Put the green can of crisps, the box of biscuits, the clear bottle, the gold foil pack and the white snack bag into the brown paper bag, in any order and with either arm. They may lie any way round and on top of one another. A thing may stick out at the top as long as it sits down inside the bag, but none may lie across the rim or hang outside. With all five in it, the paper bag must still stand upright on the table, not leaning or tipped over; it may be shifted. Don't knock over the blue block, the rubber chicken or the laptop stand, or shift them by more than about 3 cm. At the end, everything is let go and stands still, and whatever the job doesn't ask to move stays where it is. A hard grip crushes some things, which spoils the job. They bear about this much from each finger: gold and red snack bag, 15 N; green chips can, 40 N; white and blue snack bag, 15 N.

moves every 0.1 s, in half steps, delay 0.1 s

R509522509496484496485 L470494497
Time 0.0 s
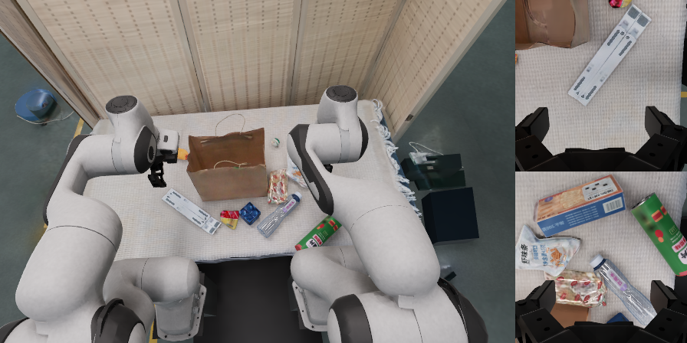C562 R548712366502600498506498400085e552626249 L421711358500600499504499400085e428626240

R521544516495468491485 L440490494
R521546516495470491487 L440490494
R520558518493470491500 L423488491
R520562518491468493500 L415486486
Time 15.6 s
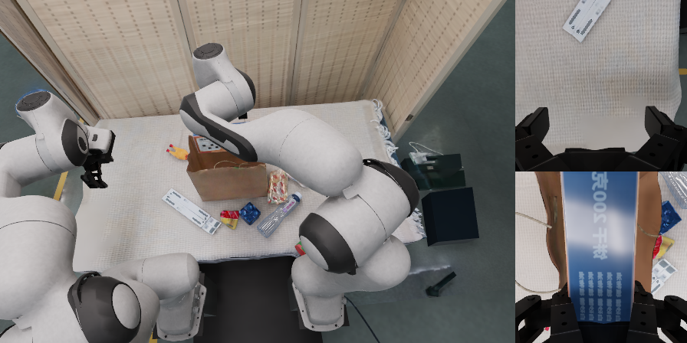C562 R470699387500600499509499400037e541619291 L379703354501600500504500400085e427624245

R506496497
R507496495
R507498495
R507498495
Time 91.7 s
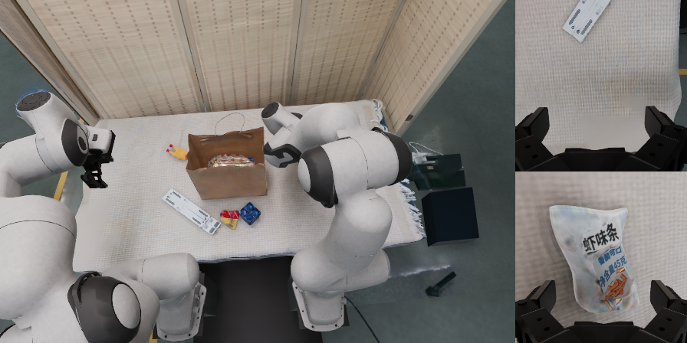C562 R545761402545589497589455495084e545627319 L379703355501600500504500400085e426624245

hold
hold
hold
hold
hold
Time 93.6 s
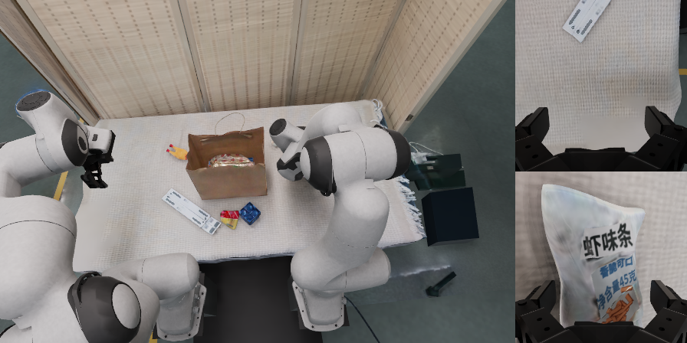C562 R552776400545589503589455510084e547630326 L379703355501600500504500400085e426624245

R513526511
R513526513
R513522513
R511518515
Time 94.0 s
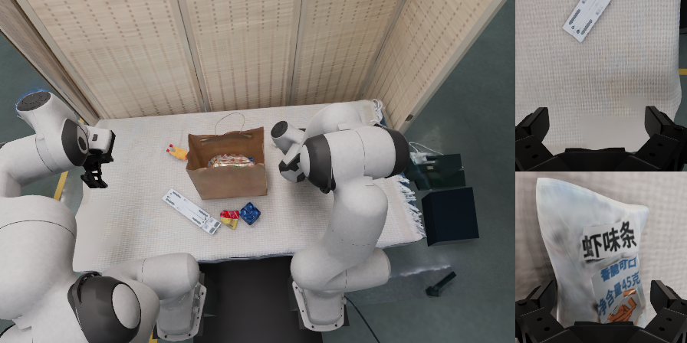C562 R554778400545589503589455510084e548631328 L379703355501600500504500400085e426624245

R507512515
R507510515
R505508513
R505508513
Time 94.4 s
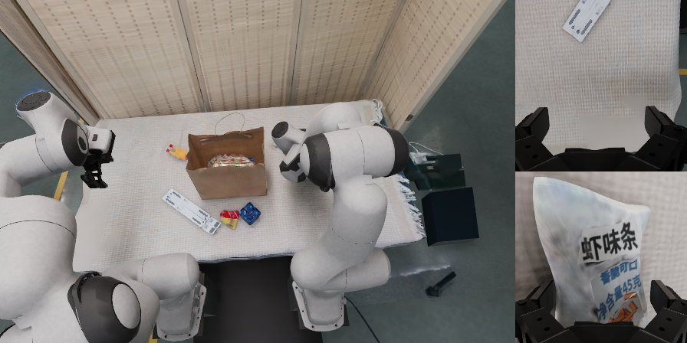C562 R554779400545589503589455509084e548632329 L379703355501600500504500400085e426624245

R505508511
R501506508
R500504504
hold
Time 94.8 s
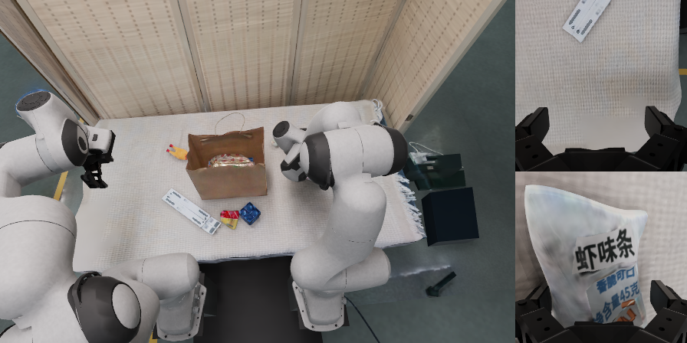C562 R555780402545589503589455508084e548633330 L379703355501600500504500400085e426624245

R496498500
R496498500
R496498500
hold
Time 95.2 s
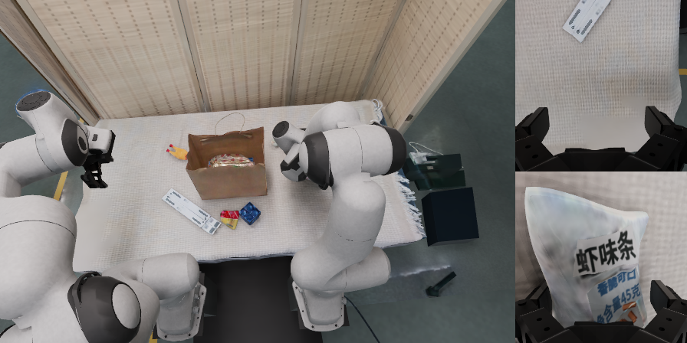C562 R555780402545589503589455508084e548633330 L379703355501600500504500400085e426624245

hold
hold
R502498498
R504498498
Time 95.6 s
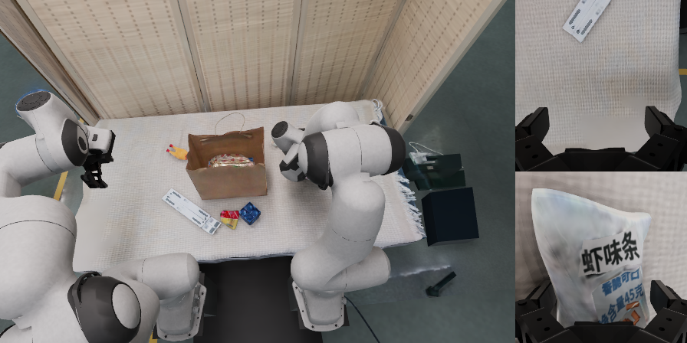C562 R554780402545589503589455508084e547633330 L379703355501600500504500400085e426624245

R504498498
R504498498500502500476
R504498498500502500476
R504498498500502500479
R504498496500500500493
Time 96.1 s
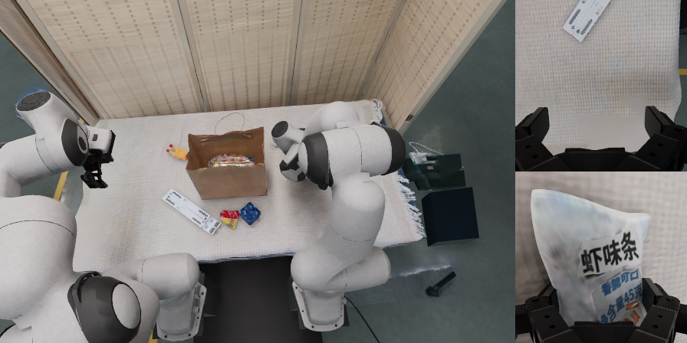C562 R554780402545589504589455508064e547633330 L379703355501600500504500400085e426624245

R503500494
R503502494
R503502494
R503502494
R503502494
R501500494
R500500496
R500500496
R500500496
R508468497
R514434497
R510390497500506500500
R502352496502510502500
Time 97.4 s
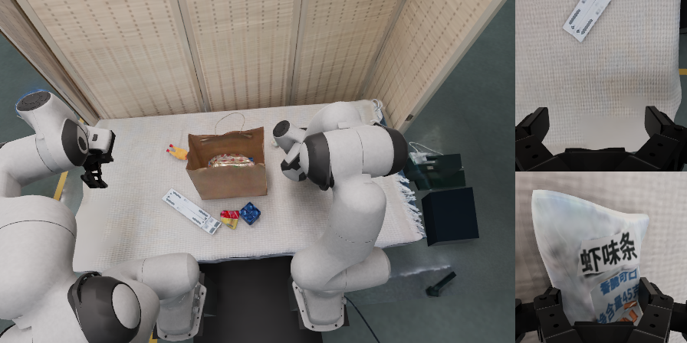C562 R556778402545589503589454507061e548632327 L379703355501600500504500400085e426624245

R472334493505524507500
R449332487509536511500
R434342480509544515500
R426354479509546515500
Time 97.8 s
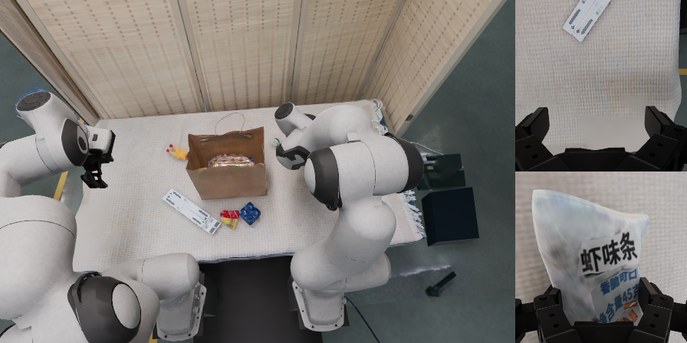C562 R555757402544590500590457492061e548625314 L379703355501600500504500400085e426624245

R421360481511548515500
R417364486511550515500
R411366488510552517500
R409366489510552519500
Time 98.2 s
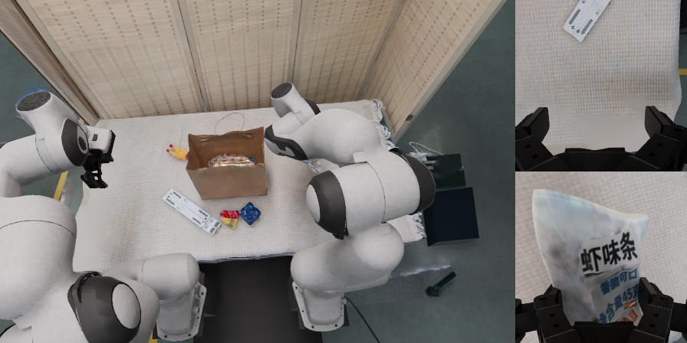C562 R546738399538593496587463468061e547620301 L379703355501600500504500400085e426624245

R401370489510552519500
R393372486510552519500
R381382483510550519500
R369392480510550519500
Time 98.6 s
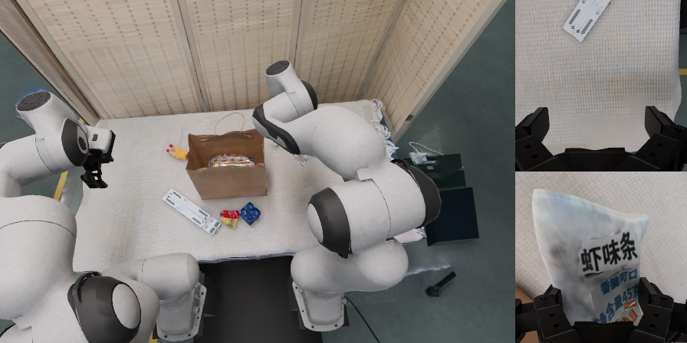C562 R535720398530595493577472442061e547619294 L379703355501600500504500400085e426624245

R369412480508546519500
R373428478506540519500
R383442479504536516500
R385454479504534516500
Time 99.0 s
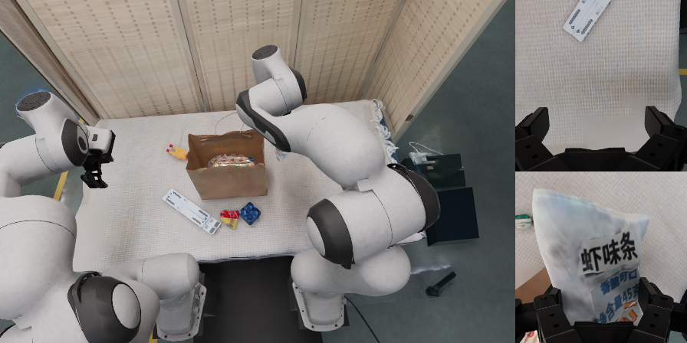C562 R518708396522597493560481422061e546619290 L379703355501600500504500400085e426624245

R382460477504534516500
R384464477504532516500
R380470475503532516500
R376476476502534518500
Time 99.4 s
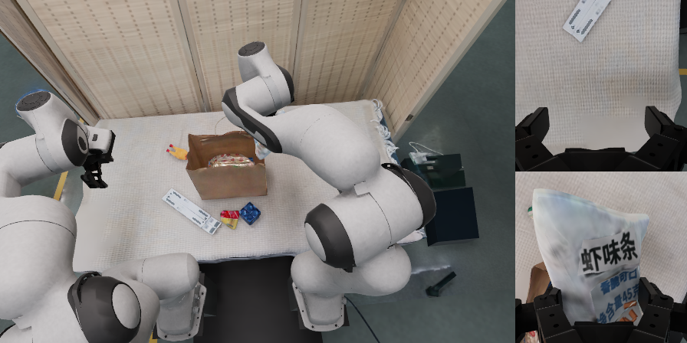C562 R507705394517598495547487413061e545619290 L379703355501600500504500400085e426624245

R377482479502532518500
R375486482504532518500
R373492486504532518500
R377494489504530518500
